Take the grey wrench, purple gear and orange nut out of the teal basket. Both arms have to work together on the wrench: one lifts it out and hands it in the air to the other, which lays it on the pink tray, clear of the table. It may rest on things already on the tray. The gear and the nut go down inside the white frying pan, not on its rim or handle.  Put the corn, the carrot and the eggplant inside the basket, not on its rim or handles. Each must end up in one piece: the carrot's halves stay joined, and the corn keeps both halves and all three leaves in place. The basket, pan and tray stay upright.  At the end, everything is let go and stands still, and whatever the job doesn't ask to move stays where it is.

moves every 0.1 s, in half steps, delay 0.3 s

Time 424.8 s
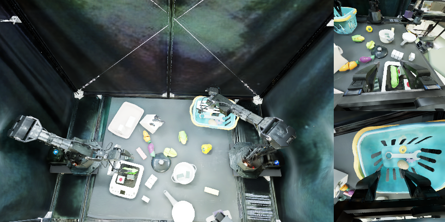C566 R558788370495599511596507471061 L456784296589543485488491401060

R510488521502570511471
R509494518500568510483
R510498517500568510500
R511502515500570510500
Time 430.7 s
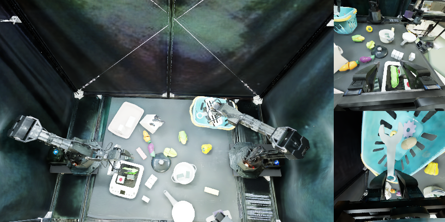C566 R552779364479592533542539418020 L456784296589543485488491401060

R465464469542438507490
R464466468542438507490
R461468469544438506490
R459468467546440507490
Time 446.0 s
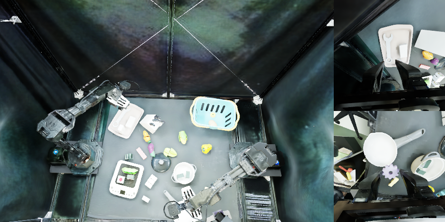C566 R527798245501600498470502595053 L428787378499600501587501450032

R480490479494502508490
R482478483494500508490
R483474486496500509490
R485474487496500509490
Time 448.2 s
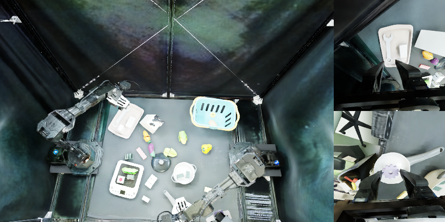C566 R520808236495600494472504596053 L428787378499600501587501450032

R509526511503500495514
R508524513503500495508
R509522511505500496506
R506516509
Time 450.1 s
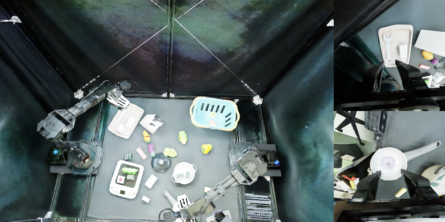C566 R524802243496600496475503597059 L428787378499600501587501450032

R542424630500530510500
R544432634502532508500
R546440635502536508500
R547446636502540508500
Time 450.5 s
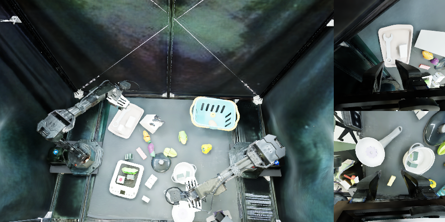C566 R531787265489599497491502600059 L428787378499600501587501450032

R548458639504544508500
R551466639504548508500
R554476641504552508485
R553482643505556506485
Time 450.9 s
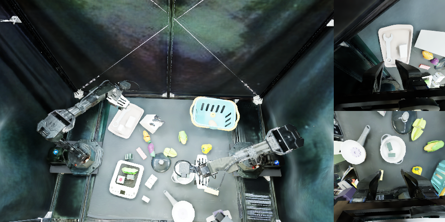C566 R538777286483599500511501599059 L428787378499600501587501450032

R553494645505560503491
R555498644505562503500
R555508644505566503500
R556512645507568505500
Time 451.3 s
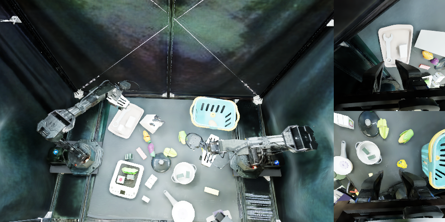C566 R548772313479597510546501589045 L428787378499600501587501450032

R555522644507566505500
R555526644505564503500
R554536641506560502500
R555544639506556502500
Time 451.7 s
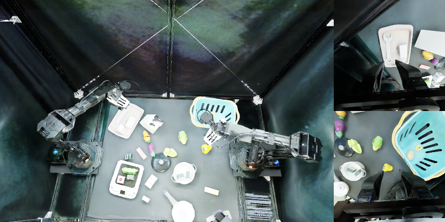C566 R558773339481596522578501562045 L428787378499600501587501450032

R551560631506550502500
R550572629504546501500
R541590603503534499500
R532600580503526499500
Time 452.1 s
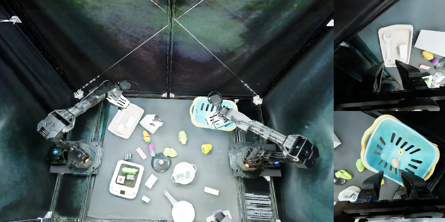C566 R567779363488594532595502531045 L428787378499600501587501450032

R517590546500514500500
R509576523
R506546509
R502522504
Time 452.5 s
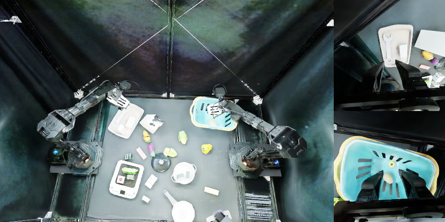C566 R572792377493593535599502514045 L428787378499600501587501450032

R503510502
R503508502
R503508502
R504508501
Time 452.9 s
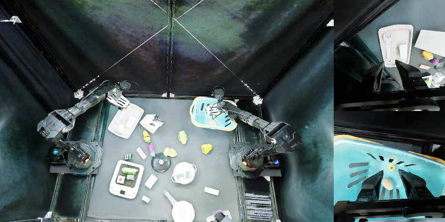C566 R573799379493593535599503513045 L428787378499600501587501450032

R502506501
R502504501
hold
hold
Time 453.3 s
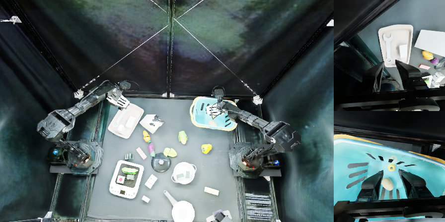C566 R573799379494594535599502513045 L428787378499600501587501450032

hold
R504518501
R506538502
R506550502
R503554502
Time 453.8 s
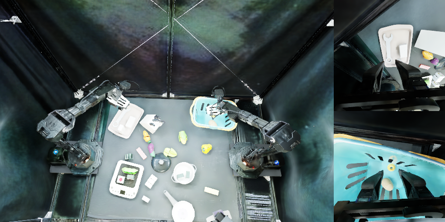C566 R573800379494594535599502513045 L428787378499600501587501450032

R502546501
R500538500
R500530500
R501526498
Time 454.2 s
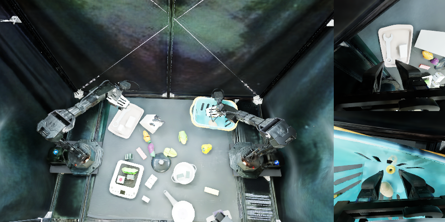C566 R574810379494594534599502512045 L428786378499600501587501450032

R501516498
R501508498
R501506496498502499460
R501506496498502499460
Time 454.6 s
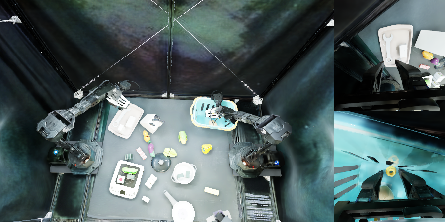C566 R574813380493593535599502513045 L428786378499600501587501450032

R499506494498500499468
R501506496498500499468
R499506494498500499468
R499506494
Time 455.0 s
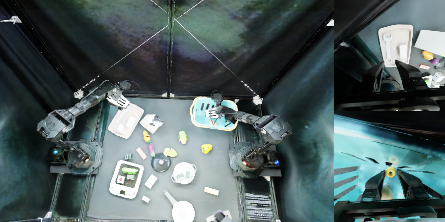C566 R574813380494593536599502511033 L428786378499600501587501450032

R499506494
R499506494
R499506494
R499504494
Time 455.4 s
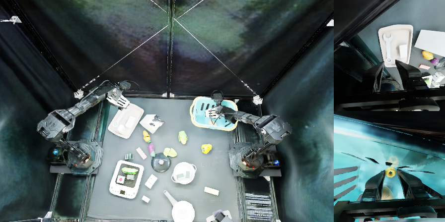C566 R574813380494593536599502511033 L428786378499600501587501450032

R499506494
R499506494
R499506494
R499506494
R499492494
R499476494
R498464496
R493450503
R491436503
R487426501504496501490
R480400484506490502490
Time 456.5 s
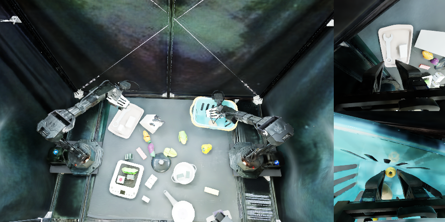C566 R575810379496594533599501511033 L428786378499600501587501450032

R470382465506482502490
R457382435506472502490
R449388412505464503490
R441408392503454502490
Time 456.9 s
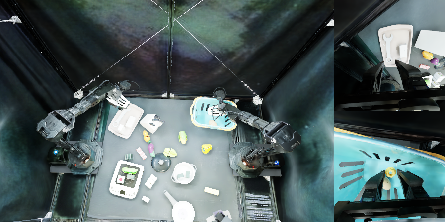C566 R574796376495594535599500514033 L428786378499600501587501450032

R436422381505448503490
R434438373505442503490
R436450367505438503490
R438466363503434502490
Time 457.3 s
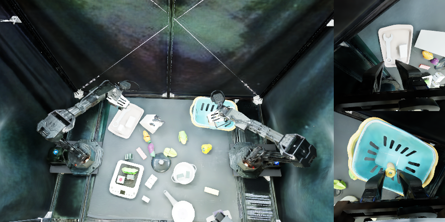C566 R566780358486593534593500537033 L428786378499600501587501450032

R441476363504432501490
R442484361504432501490
R440488360503432502490
R437494358502434504490
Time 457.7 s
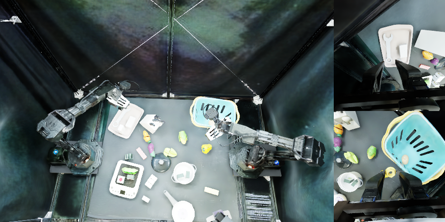C566 R556774338473592529575501566033 L428786378499600501587501450032

R434498358502436504490
R434506358502440504490
R434510358501444506490
R434516358501450506490
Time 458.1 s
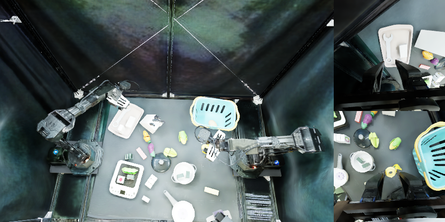C566 R547773314463591518544500590033 L428786378499600501587501450032

R434522358500454507490
R436530360498458506490
R439534359497460505490
R440540360497464505490
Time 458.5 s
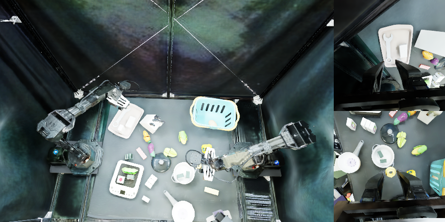C566 R536778287458591505510500600033 L428786378499600501587501450032

R439540359497466505490
R442544358497470505490
R443544360497472508490
R446544369497476508490
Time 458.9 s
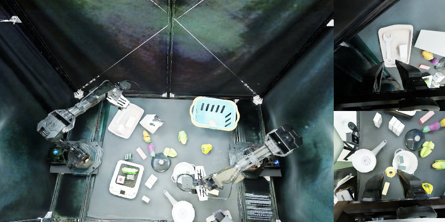C566 R526787264458590495489501599033 L428786378499600501587501450032

R451540380495480507490
R463532409497486505490
R473524433497490505490
R483506457495494507490
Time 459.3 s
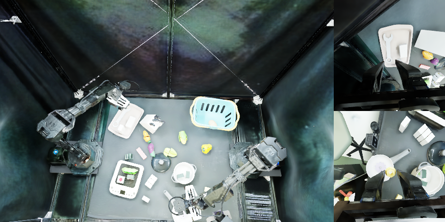C566 R517797244458590489476501597033 L428786378499600501587501450032

R490492472495496507490
R493482478497496505490
R495482482497498505490
R495480482497498505490
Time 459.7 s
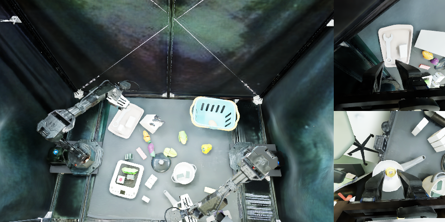C566 R514803238458590487473501596033 L428786378499600501587501450032

R497480483
R497482483
R498488492
R498490496
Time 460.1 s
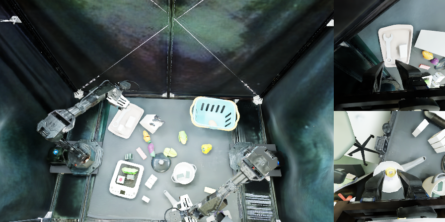C566 R514803237457589487472501596033 L428786378499600501587501450032

R497490498
R498494499
R498494499
hold
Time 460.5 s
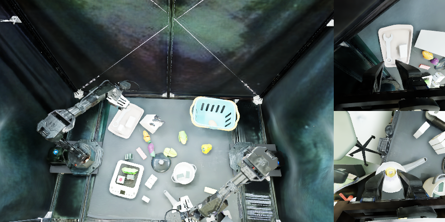C566 R514802235456589486471501596033 L428786378499600501587501450032

hold
hold
hold
R499516502
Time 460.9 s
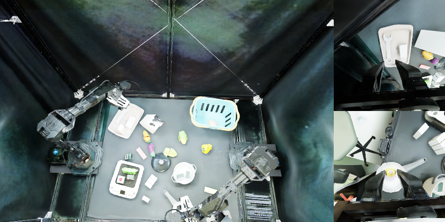C566 R514801235456589486472501596033 L428786378499600501587501450032

R498538503
R499556504
R506572509503498495490
R510568514505500493490
R510558514505500493490
R510544514506502495490
